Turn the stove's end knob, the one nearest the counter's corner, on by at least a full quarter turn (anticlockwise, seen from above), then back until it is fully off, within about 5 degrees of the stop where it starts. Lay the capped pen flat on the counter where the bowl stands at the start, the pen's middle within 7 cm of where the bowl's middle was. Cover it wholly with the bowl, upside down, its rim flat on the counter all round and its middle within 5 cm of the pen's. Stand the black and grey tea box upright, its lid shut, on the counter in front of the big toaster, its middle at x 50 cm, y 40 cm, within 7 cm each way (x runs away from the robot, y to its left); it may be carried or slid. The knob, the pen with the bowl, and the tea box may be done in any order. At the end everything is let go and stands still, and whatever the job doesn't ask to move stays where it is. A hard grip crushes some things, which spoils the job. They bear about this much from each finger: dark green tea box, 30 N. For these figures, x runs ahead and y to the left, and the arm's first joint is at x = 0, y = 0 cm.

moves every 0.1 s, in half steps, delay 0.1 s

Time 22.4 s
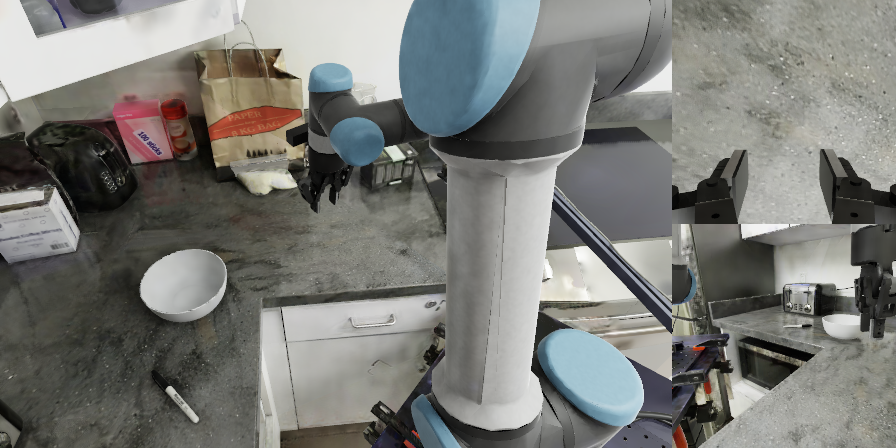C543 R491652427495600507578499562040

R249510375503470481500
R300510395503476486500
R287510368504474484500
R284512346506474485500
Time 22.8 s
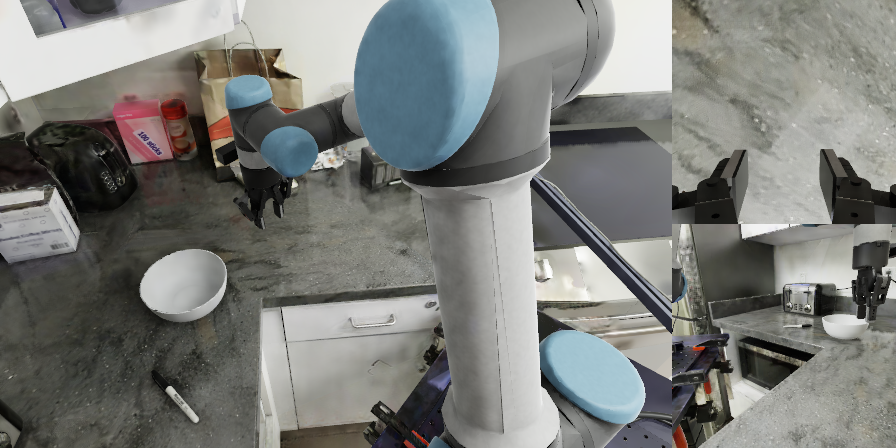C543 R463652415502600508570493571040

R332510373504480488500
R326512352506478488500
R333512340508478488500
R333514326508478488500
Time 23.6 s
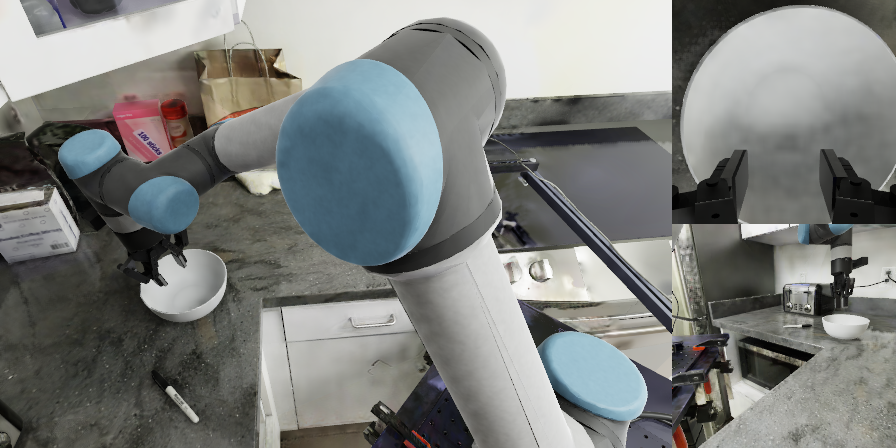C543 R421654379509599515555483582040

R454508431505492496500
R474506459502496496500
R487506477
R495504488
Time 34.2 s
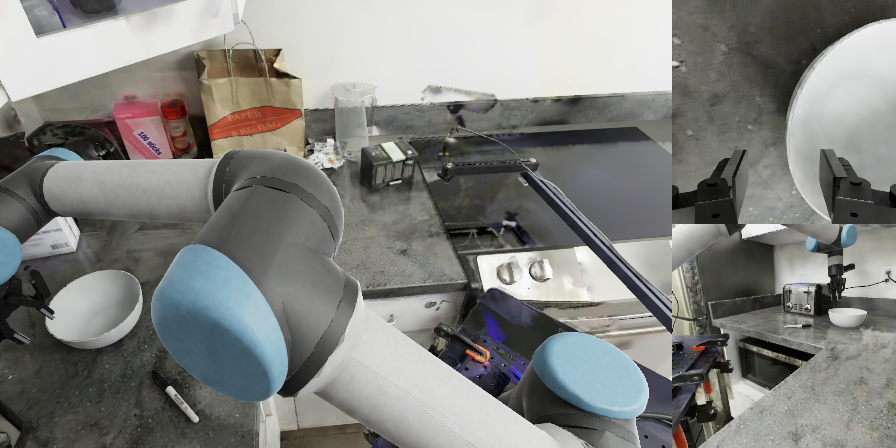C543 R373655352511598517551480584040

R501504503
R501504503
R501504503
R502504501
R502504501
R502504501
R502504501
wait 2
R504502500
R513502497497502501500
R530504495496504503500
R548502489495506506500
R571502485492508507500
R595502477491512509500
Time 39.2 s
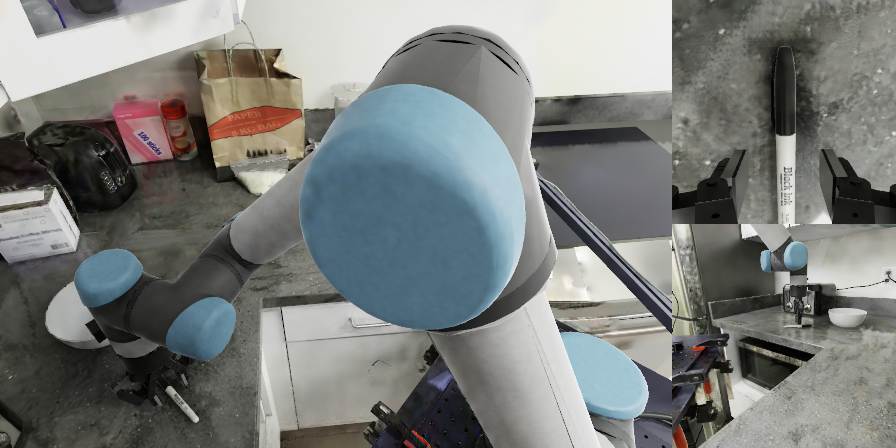C543 R429677334499600500567500574040

R505518498
R505514498498498499460
R505512498498498499460
R505510498498498499460
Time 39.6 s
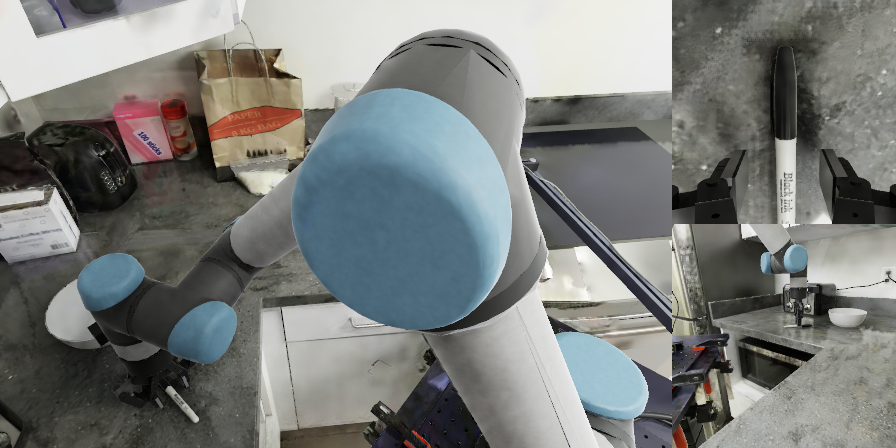C543 R429678334500600500567500574040

R503508499
R503504499500500500476
R502502501500500500490
R502500501500500500490
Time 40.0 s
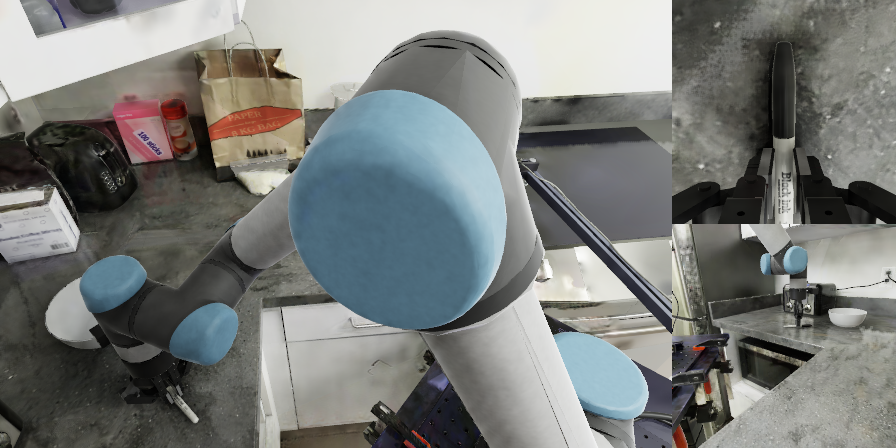C543 R430679334500600500566500575010

R502500501500500500490
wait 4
R512468520
R524436541
R539414572
R551400598
R543418583
R531442561
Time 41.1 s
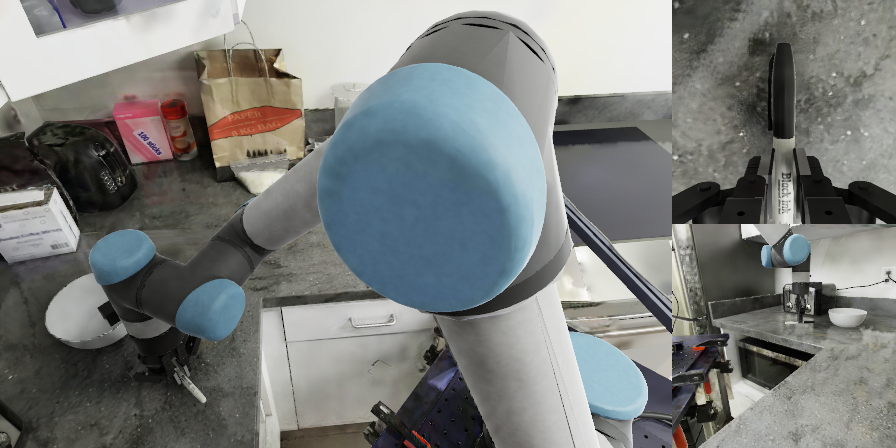C543 R434672341500600500566500575010

R519462537
R508476520
R503484511
R500486504
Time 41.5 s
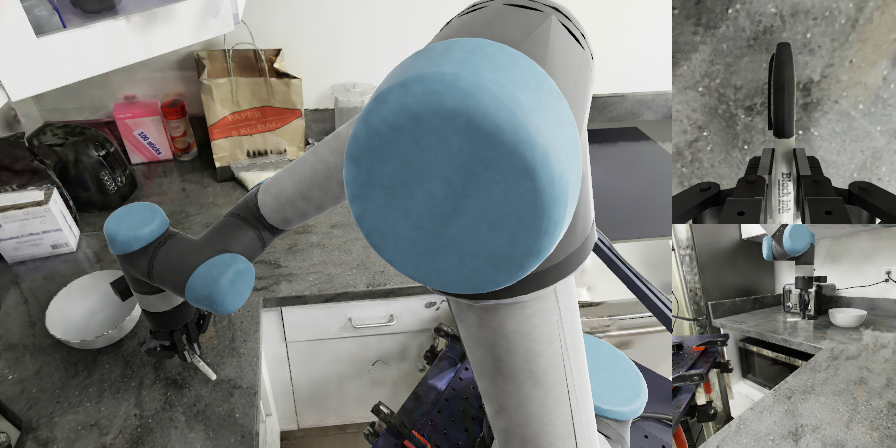C543 R437667347500600500566500575010

R499488502
R499492502
R498496499
hold
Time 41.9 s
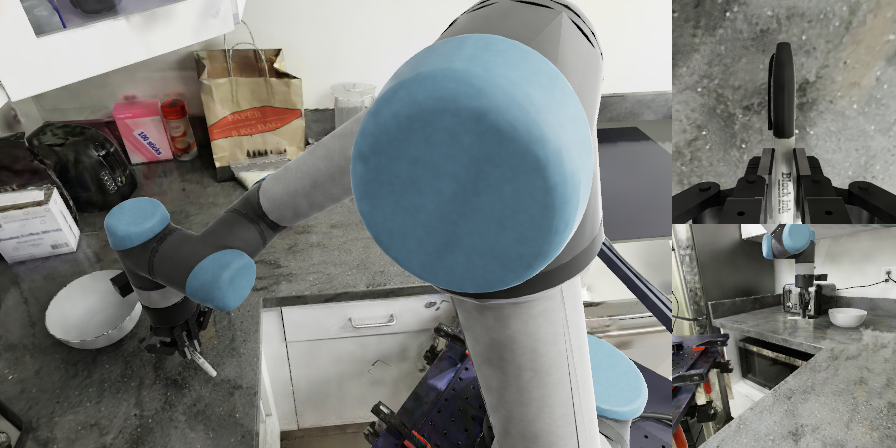C543 R437666347500600500566500575010

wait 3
R485504520500502500490
R453510570500506500490
R413520642500512500490
R385536715501518498490
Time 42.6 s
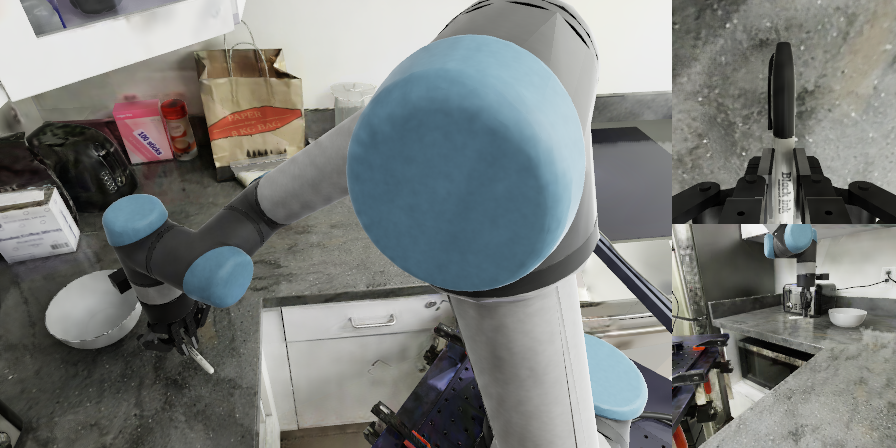C543 R434666350499600500567500574010

R403534688499516497490
R403546718499518497490
R418552716499516497490
R435550692498514499490
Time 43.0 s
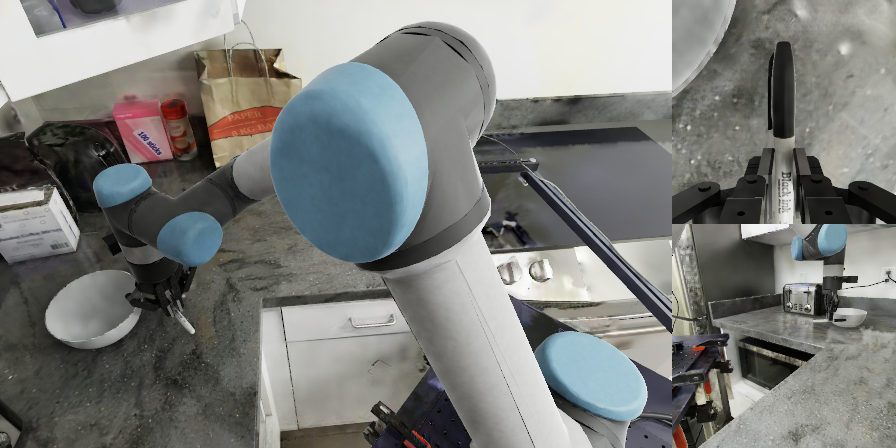C543 R423668370500600500572500570010

R458540643500510500490
R477530589500506500490
R490522549
R497516523
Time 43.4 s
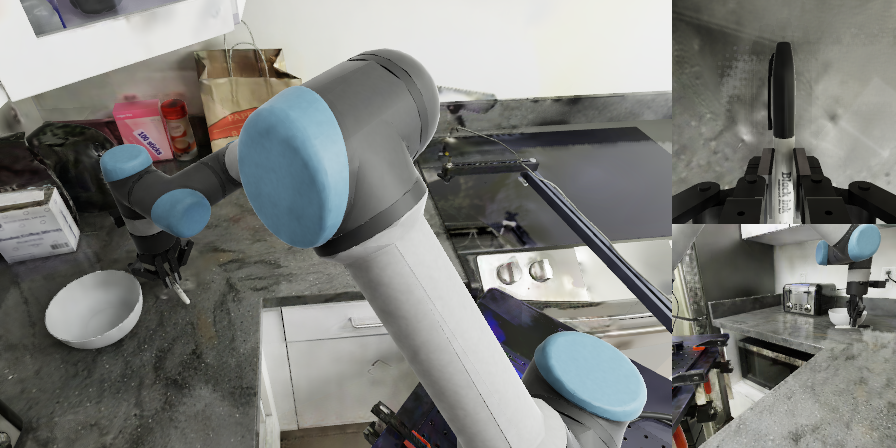C543 R415673392499600500575500566010

R501512512
R502510505
R504508502
R502506501
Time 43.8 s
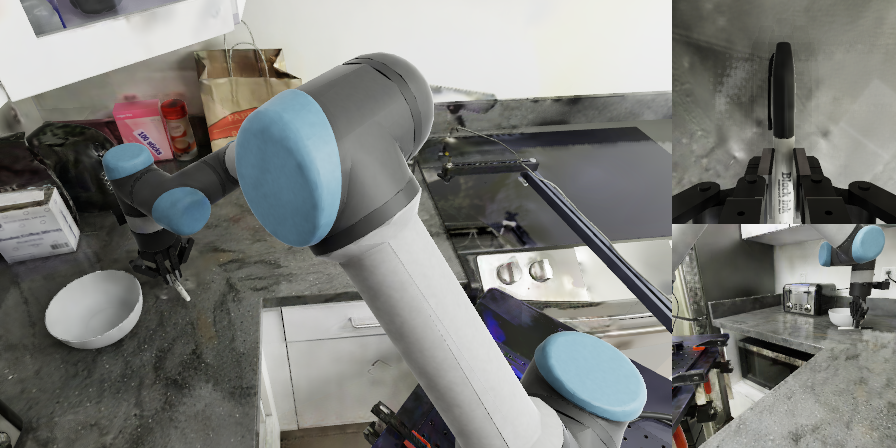C543 R414674394499600500576500565010

R503504499
hold
hold
hold
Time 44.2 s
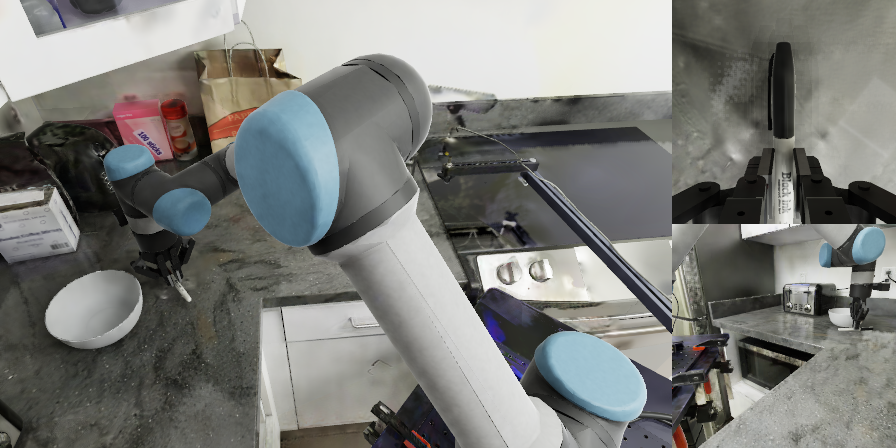C543 R415675394500600500576500565010

hold
R501510498
R501522498
R500534500
R500532500
R498526499
R498518499
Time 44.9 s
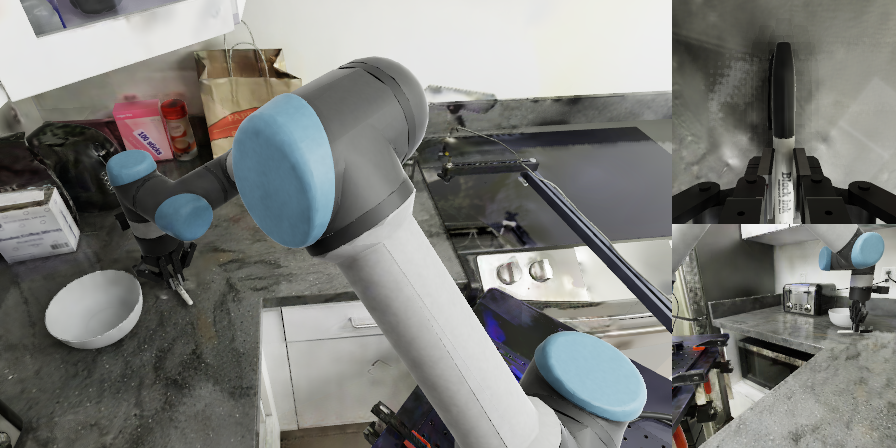C543 R415678394500600500576500565010

R498512499
R500508500500500500517
R500504500500500500517
R500502500500500500517
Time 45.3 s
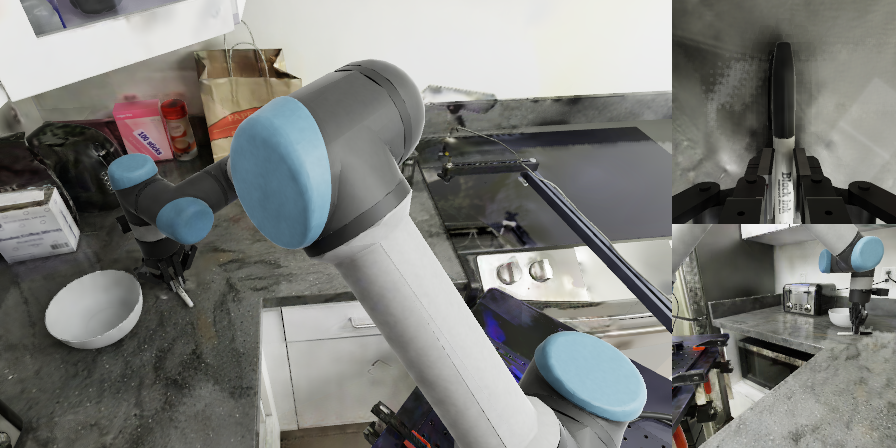C543 R415679394500600500576500565010

R501502498498500499517
R501502498498500499507
hold
hold
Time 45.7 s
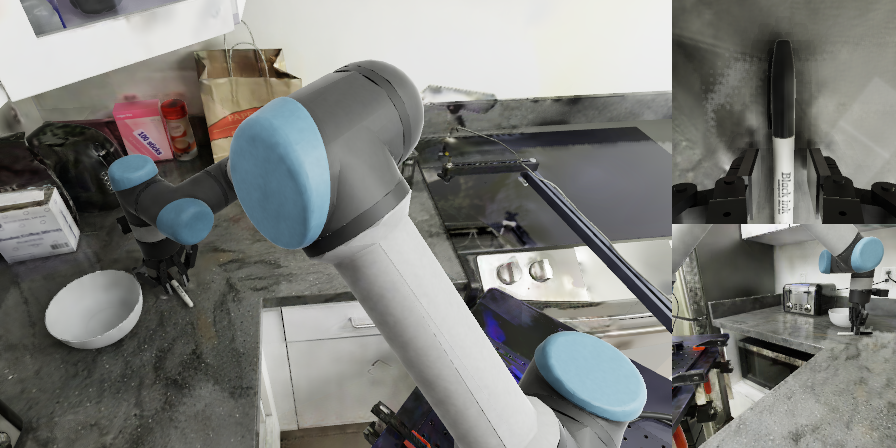C543 R415680394500600500576500565027

hold
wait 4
R499454502
R499410502
R501386498502500501540
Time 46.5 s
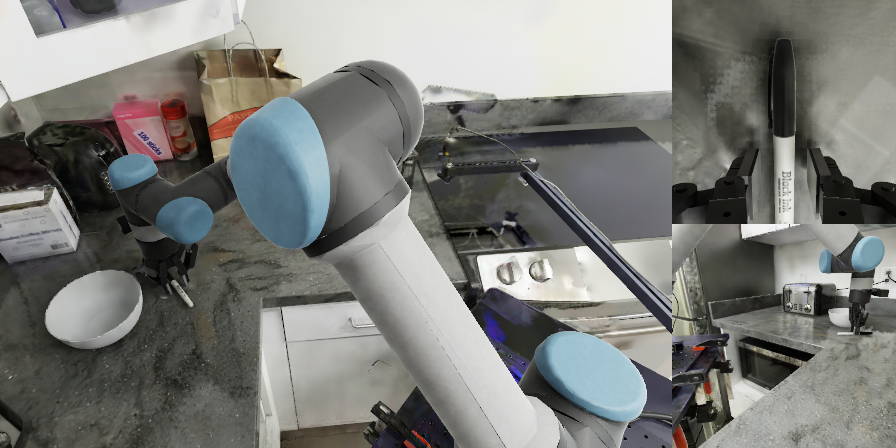C543 R415680394500600499576500565027

R502374496502500501540
R503376495502500501540
R505380494502500501540
R503408495502500501533
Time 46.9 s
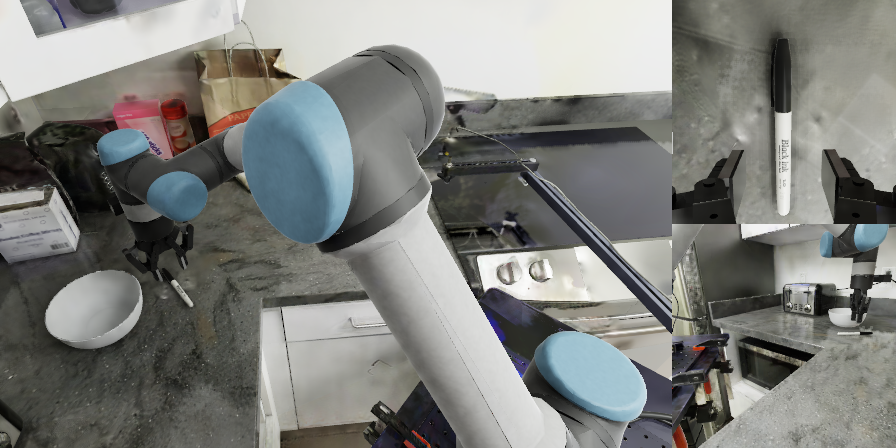C543 R415666394500600499576500565050

R502434496502500501517
R500458496502500501508
R499474497502500501508
R499482497
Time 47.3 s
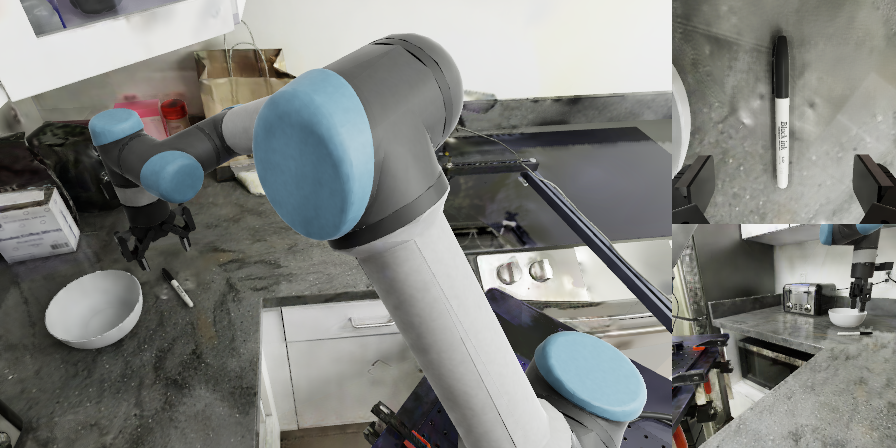C543 R416658394501600499576500565075

R498488499
R498492499
hold
hold
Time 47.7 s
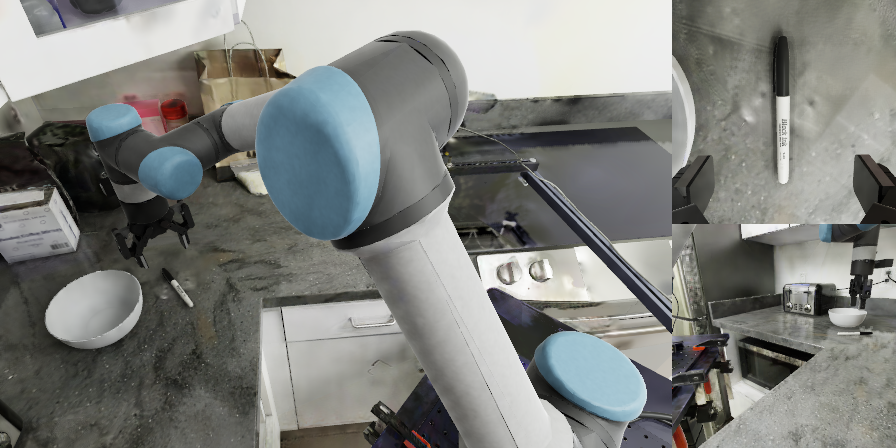C543 R416656393500600500576500565075

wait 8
R500504500
hold
hold
hold
hold
hold
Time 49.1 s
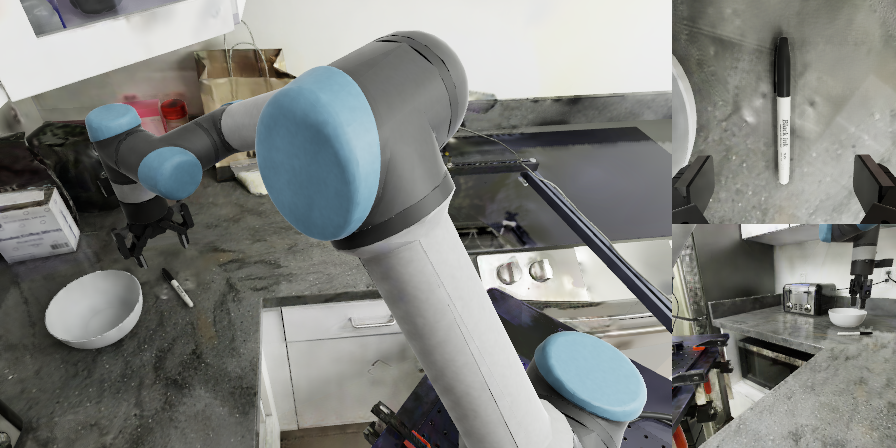C543 R415656393500600500576500565075

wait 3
R508500515500504500500
R529498558500512500500
R563498622498524499500
R609498695498540499500
R663496764496556498500
R644498723496548498500
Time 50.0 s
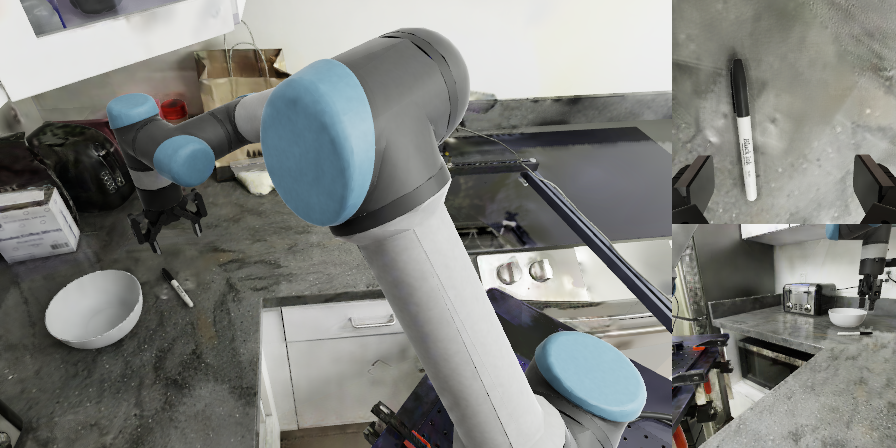C543 R422656406500600500581500559075

R691498758496556498500
R650498690496542498500
R707498728496554498500
R663498672496542498500
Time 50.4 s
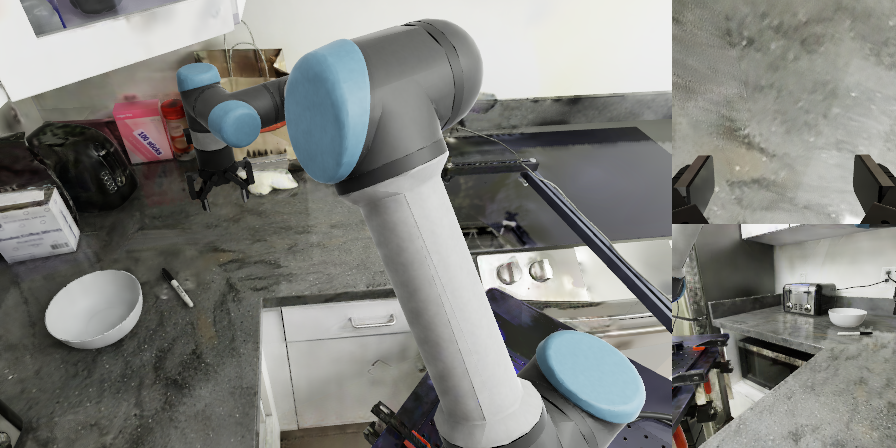C543 R439655432501600498591500542075

R729498710496554498500
R681498659496542498500
R748498691496554500500
R696498644496542500500
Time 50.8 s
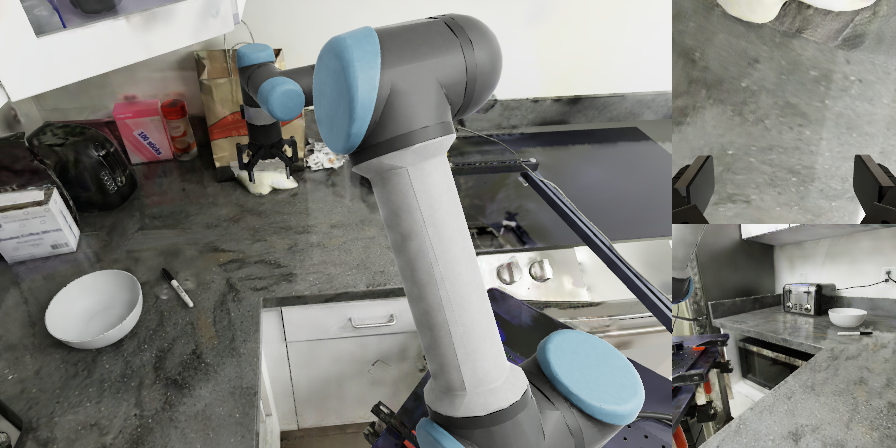C543 R462655456501600497597500523075

R759498665496554500500
R702498622497542501500
R757498635496550500500
R697498597498538499500
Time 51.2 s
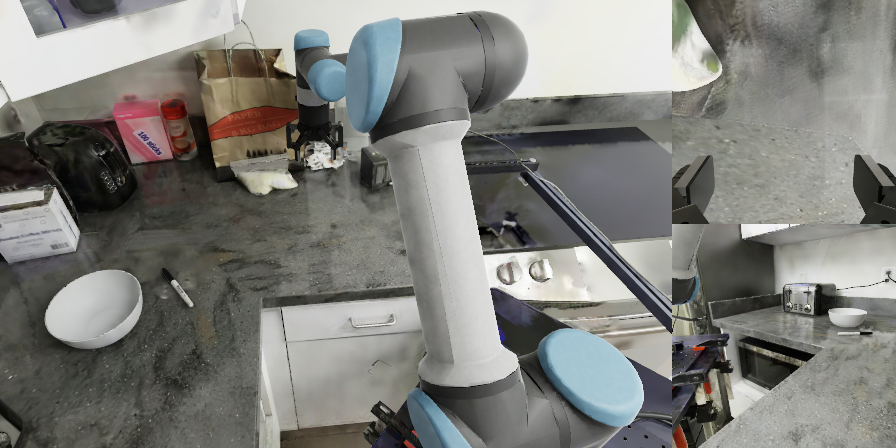C543 R492655477500600495600500501075

R740498601496544500500
R756498593496546500500
R706498572497538501500
R696498561497536501500
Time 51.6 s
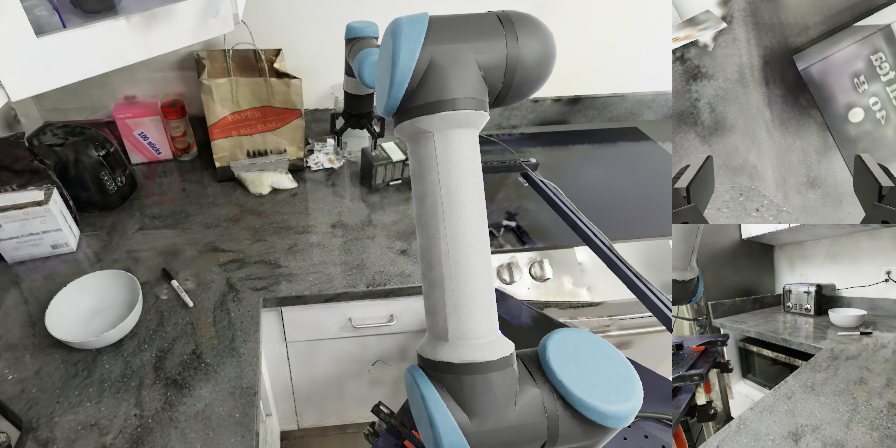C543 R519654490499600494599500483075

R652500542498528499500
R605500527498518499500
R567500514498512499500
R537500508498506499500
